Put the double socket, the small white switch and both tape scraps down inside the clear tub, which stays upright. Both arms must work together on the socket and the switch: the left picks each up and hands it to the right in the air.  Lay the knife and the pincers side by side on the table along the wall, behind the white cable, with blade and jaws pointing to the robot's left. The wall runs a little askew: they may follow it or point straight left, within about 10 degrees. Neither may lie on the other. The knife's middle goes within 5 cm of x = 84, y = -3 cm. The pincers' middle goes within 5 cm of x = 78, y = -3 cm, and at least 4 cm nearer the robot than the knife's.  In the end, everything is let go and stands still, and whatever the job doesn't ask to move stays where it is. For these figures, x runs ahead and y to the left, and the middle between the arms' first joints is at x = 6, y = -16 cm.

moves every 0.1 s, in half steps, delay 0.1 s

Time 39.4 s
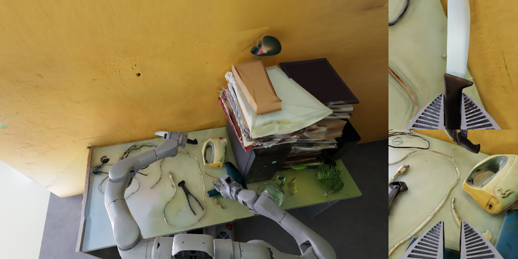C555 R530829386458572556576494565028e618769277 L483826457509586551518448584027e420729356

R495510547493486499500e482520560 L524522553497462487490e596550511
R497504539494490501500e481522546 L518518541499470492490e581542504
R497498529497492500500 L515530523498476493490
R500502513 L511536512498486496490
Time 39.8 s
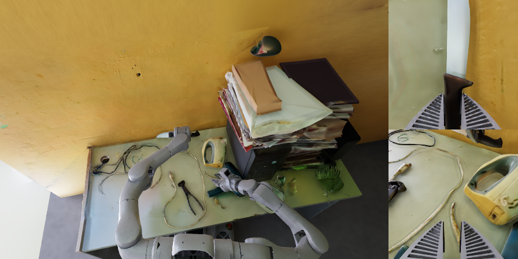C555 R528832392453574548569498572028e616772287 L486829468503586552492449586027e437737358

R505500507 L505538509
R503502500 L504536501e513536493
R503504497 L506528499e505538491
R504504498 L503530493
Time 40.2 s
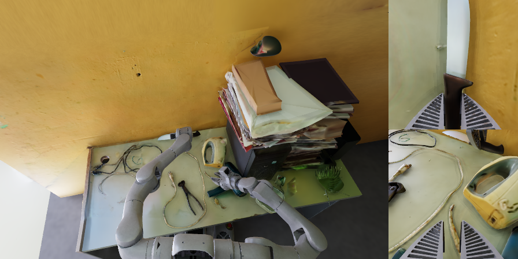C555 R528832394452574547568498573028e615773289 L487835470502585552487449585027e444741358

R504504498 L502522494
R503504497 L497506503502502501508
L498498506
L498494506
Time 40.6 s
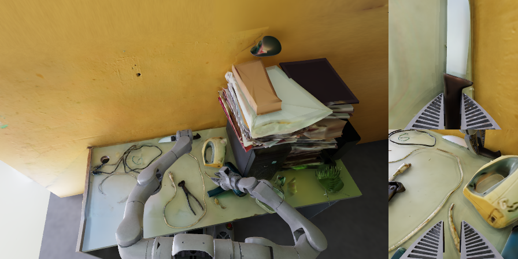C555 R528832394452574547568498573028e615773289 L488839468502586550488450586027e444744357

L499494507
L499494507
L498492509502500501514
L498492512502500501505
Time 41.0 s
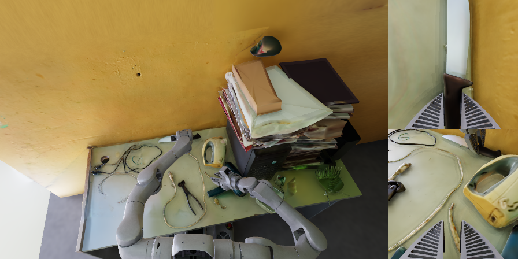C555 R528832393452574547568498573028e615773289 L487839469502586551488450586030e444744357

L498490512503500500509
Re494508498 L500490510501500498505
Re494508498 L499492507
L501494506
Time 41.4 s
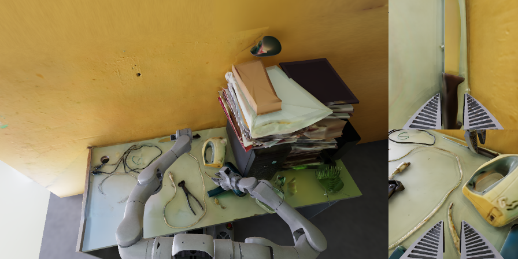C555 R528833393453574547569497573028e615773289 L487838470502586551488449585039e445743357

L503496503
L503496500
hold
hold
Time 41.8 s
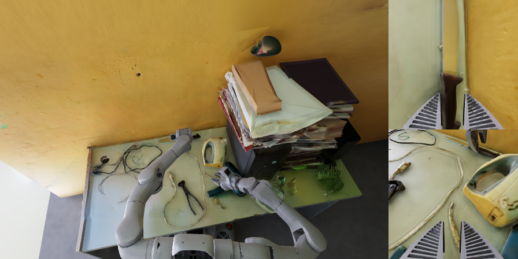C555 R528833393453574547569498573028e615773289 L487838470502586551488449585039e445743357

hold
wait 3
R499504502
R496506505
R493510505
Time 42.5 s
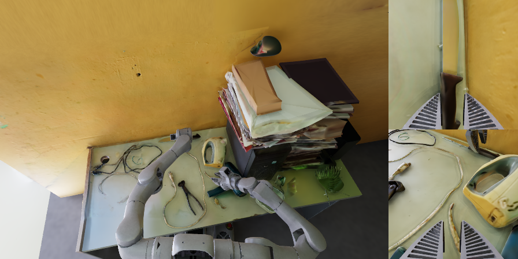C555 R528833393452574547568498573028e614774289 L487838470502586552488449585039e445743357

R498506506
R498506506
R495508506
R494506508
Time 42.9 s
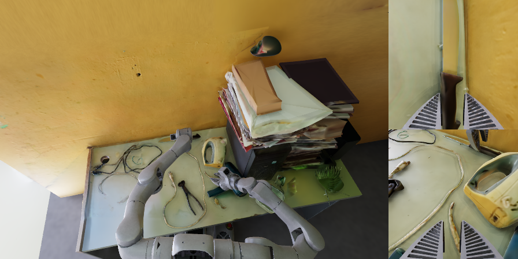C555 R527835394453574547568498573028e613775289 L487838470502586551488449585039e445743357

R495504506
R496504505499502502500
R495506506
R495510506
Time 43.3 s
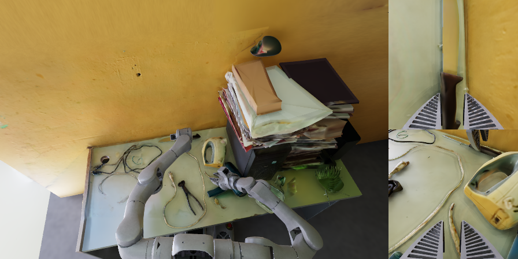C555 R526835395452574547569498573028e612776290 L487838470502586551488449585039e445743357

R498506506
R498506506
R498508506
R495508506
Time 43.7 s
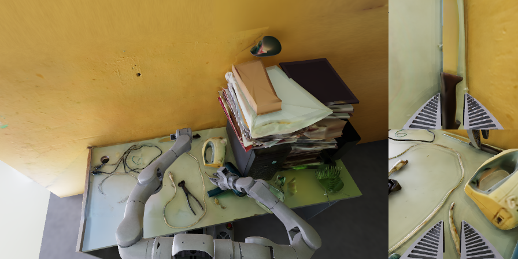C555 R526838395453575547569499572028e611777290 L487838470502586551488449585039e445743357

R494506508
R494506508
R494506508
R495502506
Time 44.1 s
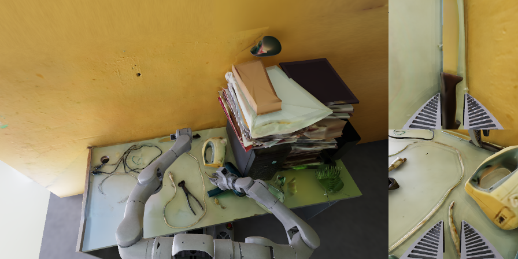C555 R525840396453575547569499572028e611778291 L487838470502586551488449585039e445743357

R496500505
R497500503
R497502503
R497502503
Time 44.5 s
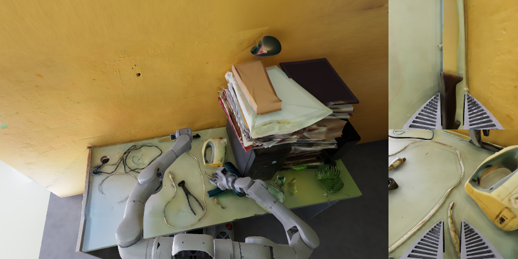C555 R525840396453575547569498572028e610779291 L487838470502586551488449585039e445743357

R496502502
R496502502
R497502503
R499502502
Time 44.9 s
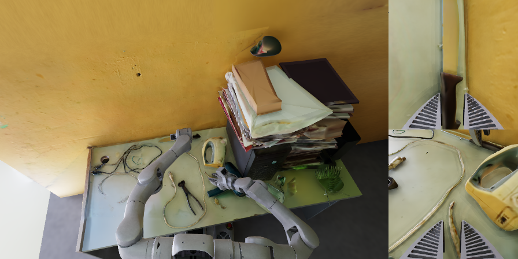C555 R525841396453575547569498572028e610779291 L487838470502586551488449585039e445743357

R499502502
R499504502
R499506502
R497504500
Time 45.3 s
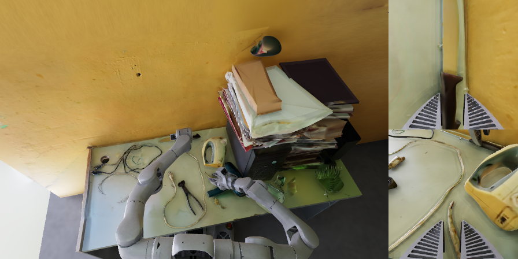C555 R525841397453575547569498572028e610779291 L487838470502586551488449585039e445743357

R497504500
R497504500
R497504500
R497504500
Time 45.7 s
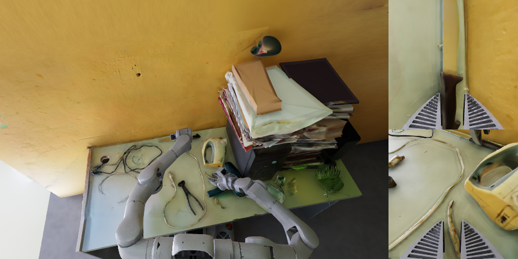C555 R525842397453575547569498572028e610779290 L487838470502586551488449585039e445743357

R498504499
R498506499
R500500500
hold
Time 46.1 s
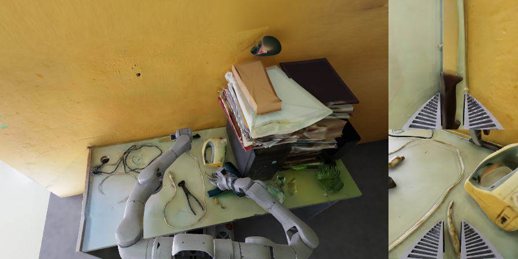C555 R525842397453574547569498572028e610779290 L487838470502586551488449585039e445743357

R500498500
R501498498
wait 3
R498500499500500500487
R500500500500500500487
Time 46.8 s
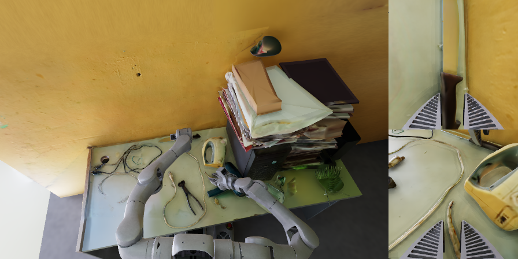C555 R525842397452574547569498572025e610779290 L487838470502586551488449585039e445743357

R500502500500500500479
R500502500500500500486
R500500500500500500492
R500500500500500500492
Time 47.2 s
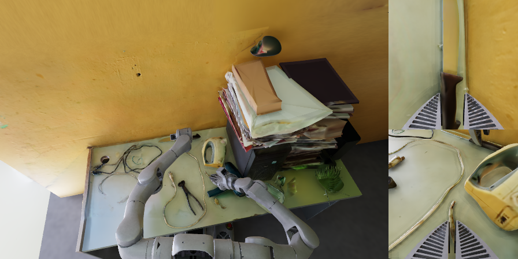C555 R525842397452574547569498572009e610779290 L487838470502586551488449585039e445743357

R500500500500500500492
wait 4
R501486498 L499486494
R504470495 L499472486
R507436485502502501492 L496450476
R507414469502504501492 L490434471
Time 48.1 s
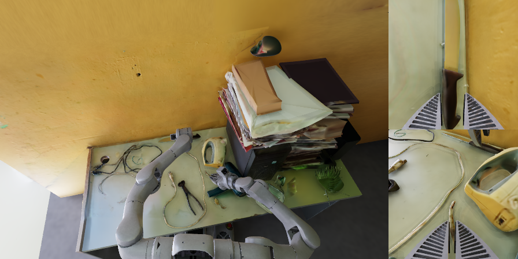C555 R525837396452574547569499572009e611778290 L488834468503586551488450586039e441743357

R519424451500508500492 L488438467505512507500
R530440444498510499492 L485450467508524512500
R541462440496512499492 L483468455506528515500
R548472444494512501492e529462439 L484476446506528515500
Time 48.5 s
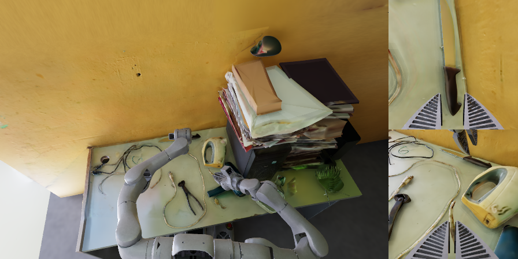C555 R530819390454572552574499567009e615773286 L488823460505585552499448585039e429741356

R558484441492514501492e524466432 L490488427505532517500e430466487
R565490442489516501492 L491494413502534520500e436452487
R581498435485522503492 L489494396501536521500
R596496436483526505492e498498423 L495502380498538524500
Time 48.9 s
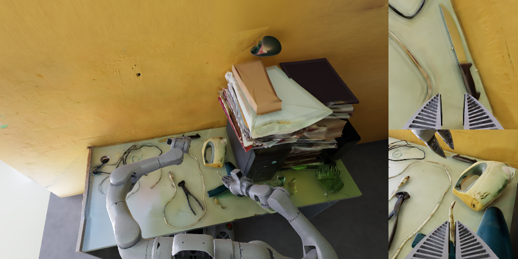C555 R542811381459573554581502558009e619768274 L487823443507585552526448582039e416735354

R611502436481530505492e503484420 L495510370495538525500e469430490
R624512433478534505492 L498504369494538523500
R633520438476536504492 L500498373494538521500
R635522445476538504492e509456435 L500504366491538524500
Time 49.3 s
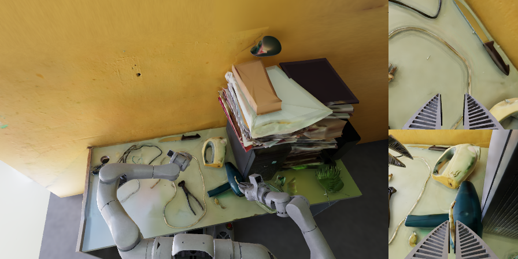C555 R565809370468578554592511539009e619766261 L486827415505589546555460573039e411723352

R636528453473542504492e517434441 L502504365488538524500e527420504
R632542452471542504492 L503496369490538522500
R616540465475538503492 L506490391491534518500
R598534474480532502492e514442483 L503494402489528517500
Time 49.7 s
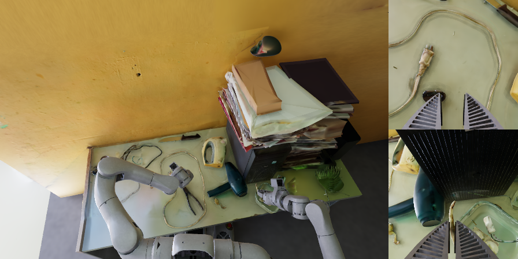C555 R591813362480586547598518509009e621757252 L485829387501593536577476559039e414710353

R567524485486522501492e513446487 L502496434493520512500
R541524484487514500492 L501496457495516509500
R519512492494506501492 L499500479496508505500
R508502499 L499502492
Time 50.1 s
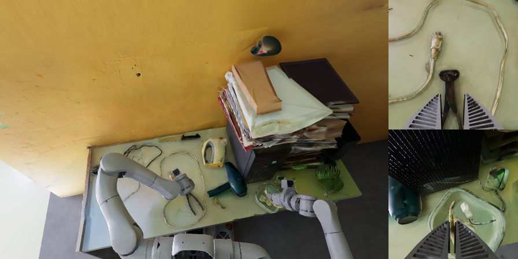C555 R603817359485590541598519494008e623749250 L485828375498595532585485550039e419703353

R504500501 L498504496
R504500501 L498502496
R506500499 L498502496
R506500499 L497502497
R504500501
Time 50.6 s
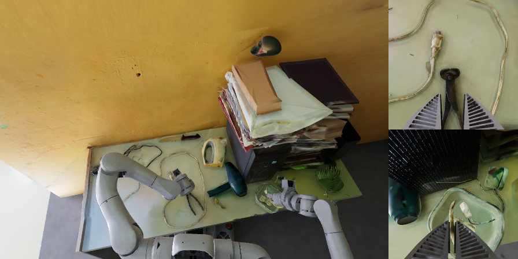C555 R603817359485590541598519493008e623749250 L485828374498595531586486549039e420702353

hold
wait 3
R499512504 L500516503
R498522506 L501530506
R493542512 L503542513
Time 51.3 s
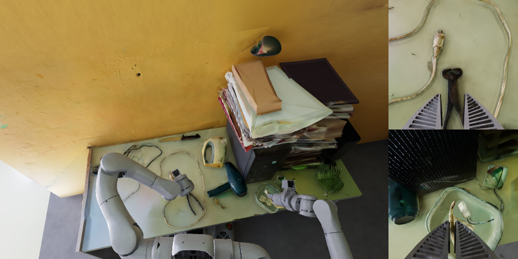C555 R604819359486590541598519493008e623750250 L484830374497595531586487550039e420703353

R492554519503500503492e498498496 L505546517
R491546521e503490497 L506540512
R491544508 L507530511
R495534503 L505520509
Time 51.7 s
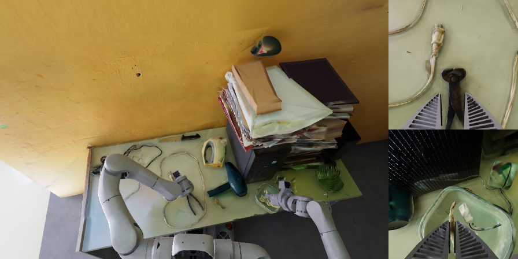C555 R603828362485589542598520494008e623750250 L484838375497595530586487550039e422708355

R498522506 L505514509
R498516506 L507506508
R496512505 L507502508
R497506503500500500516 L505500507503500497461
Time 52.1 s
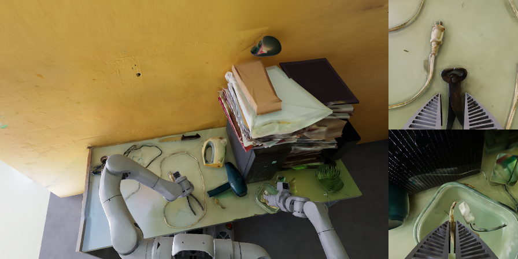C555 R602833363485589542598520494008e623750250 L484840376497595530586487550039e422710355

R499502502500500500516 L505500507504500498461
R499502502500500500514 L505500504503500500479
L505500504500500500481
L502500504500500500481
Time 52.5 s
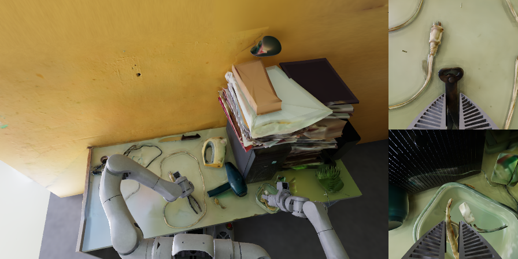C555 R602833363485589542598520494022e623750250 L485840376497595531586486549020e422710356

L500500503501500498481
L502500501
hold
hold
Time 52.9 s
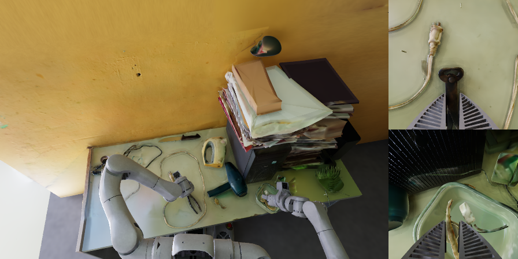C555 R602833363485589542598520494022e623750251 L485840376498595531586486549020e422710355

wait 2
R501490496 L502486501
R502480494 L502470501
R500458487 L501446521507496498490
R501442480 L498432540515492494490
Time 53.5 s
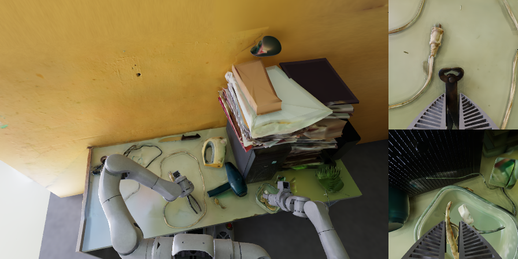C555 R603830363485589543598519494022e623750250 L484837376498595532586485550020e421708355

R496442476499498502500 L485432578524482489490
R489448476500496500500 L478436613531474484490
R461460478505484497505e499478479 L467448633529468483490
R435470481509474495505e497482475 L460460638525468485490
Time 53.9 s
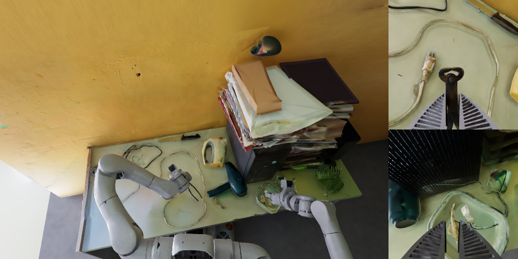C555 R602818361485588544598519497023e623748248 L481826392499589546577471557020e416705352

R408488474512466494508 L458470641520464485490
R394490478515462494506 L455478638517462485490e471546497
R386500482515462494508 L448492633513458484490e480558502
R386510482515464494506e490502477 L441508627507456485490
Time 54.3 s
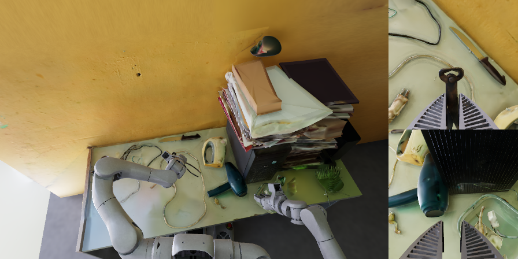C555 R584815357478585547597513522031e621748243 L474820420496582557557455569020e412711352

R388518486515468497508e494496479 L447516606503458487490
R383532480511468499506 L458516590503462490490
R386536485510470498506 L469516567501464493490
R389536490510470498500 L476514558498466493490e542542518
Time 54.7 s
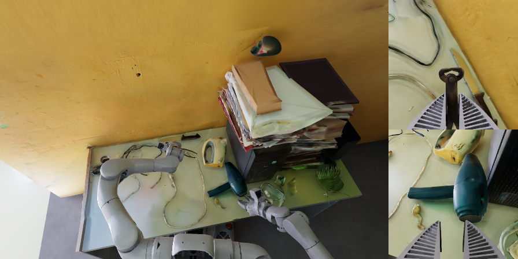C555 R562820355469581550590507544040e620750241 L464822440486581557532450580020e415719354

R399536498508472499500 L482516545498468493490e547542518
R402536500507474501500 L482524535498466496490
R421528505507480501500 L487524523495464496490
R438520509507484501500 L495520519495466496490
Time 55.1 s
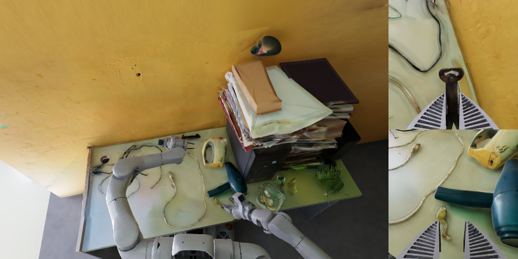C555 R542829354461579548580504560042e622750247 L459825449476583551510450586020e425726357

R460512508506490499500 L498520512495470496490
R475506505503494500500 L502518507497476497490
R489502504e498516509 L503528503498488499490
R497500503e496520499 L503538500
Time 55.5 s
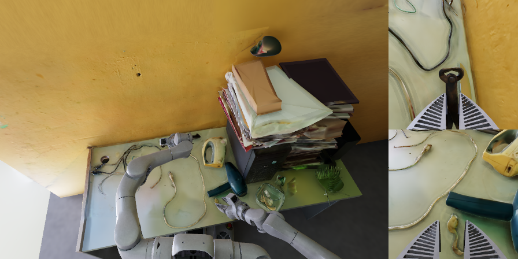C555 R534831354457577547576503565042e623749253 L458830451469585543493453588020e437729359

R504494508 L503536500e503538497
L503528503e503534497
L501524498
R501502496 L500516500
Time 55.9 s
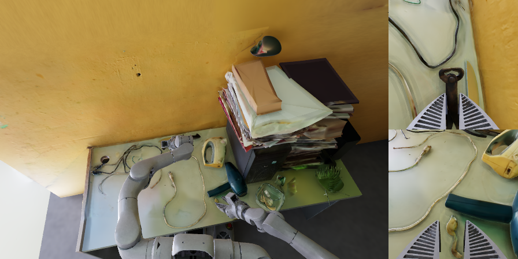C555 R534831355457577548576502565042e623752253 L458836451469585542492453588020e439735359

L501502508503500500507
Re495512496 L501496508
Re497512497 L501492508
R501496506 L501492508
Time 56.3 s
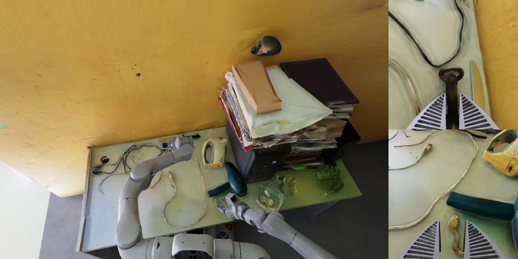C555 R535831355457577547576502565042e622752253 L458838450469585542492454588020e440736359

L501492508
L500490513503500500514
L500490513502500501505
L498492512500500500509
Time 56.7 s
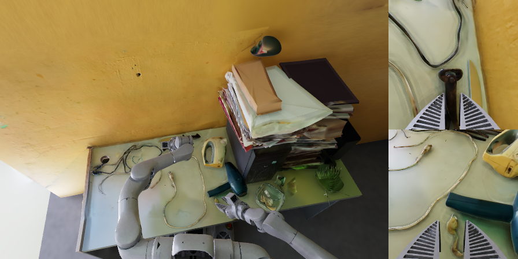C555 R535831355458577547576502565042e622753253 L458838451469585543492453588026e440736359

L500492510500502500505
L499496504
Re495512496
Re495512496
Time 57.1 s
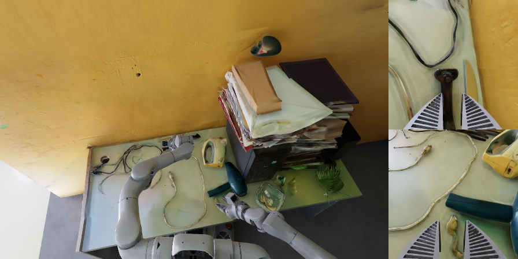C555 R534831355457577547576502565042e622753253 L458837453469585543493453588031e440736359

R502498504
hold
hold
hold
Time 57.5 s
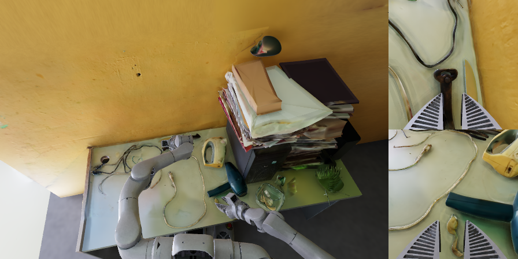C555 R535831355458577547576502565042e622754252 L458836453469585543493453588031e440736359

hold
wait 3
R496512502
R492524507500500503500
R489530517
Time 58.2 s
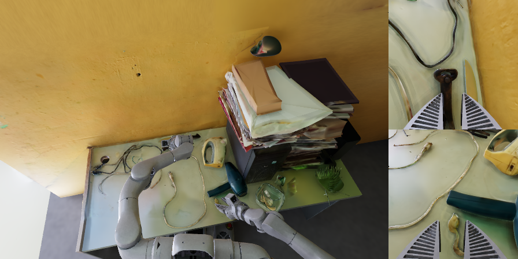C555 R534833355457577547576503565042e622755253 L458836453469585543493453588031e440736359

R488532518e500512518
R492524519e497518516
R496510527
R496506520
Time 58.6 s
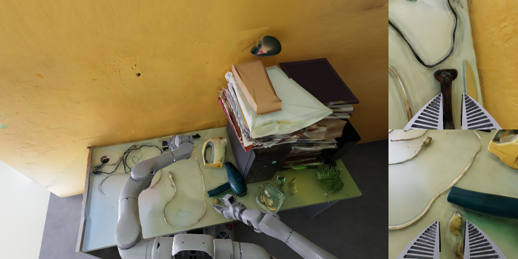C555 R532840356456577546576504565042e622757255 L458836453469585543493453588031e440736359

R496504515e493518502
R498502509e492520494
R500494510
R500500500
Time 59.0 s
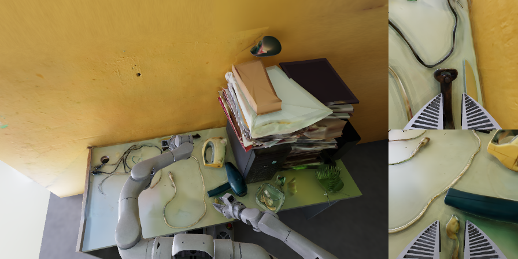C555 R532841357457577547576503565042e621758257 L458836453469585543493453588031e440736359

R500500500
hold
R497500497
hold
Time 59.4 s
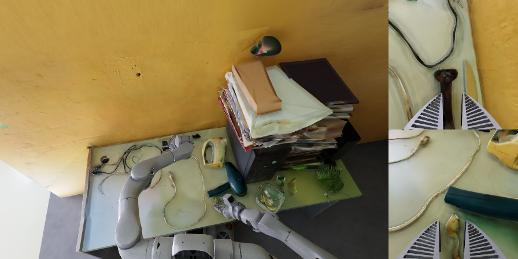C555 R532842357457577547576502565042e621758256 L458836453469585543493453588031e440736359

hold
R497498500500500500460
R497498500502500501460
R497500500500500503477
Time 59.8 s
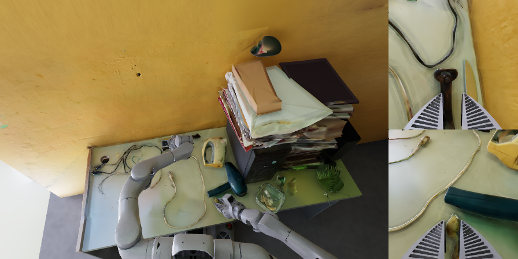C555 R532842357457577547576502565021e621758256 L458836453469585543493453588031e440736359

R498500499499500502481e493514492
R502500501500500500481e495514496
R502498501501500498481
hold
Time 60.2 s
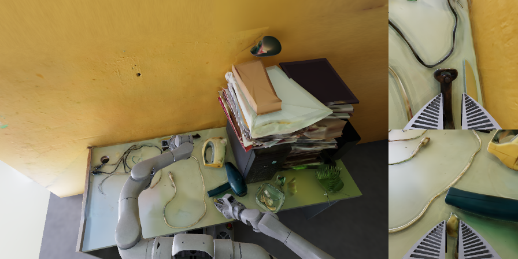C555 R531841357456576547576503565019e620760255 L458836453469585543493453588031e440736359

hold
hold
hold
hold
hold
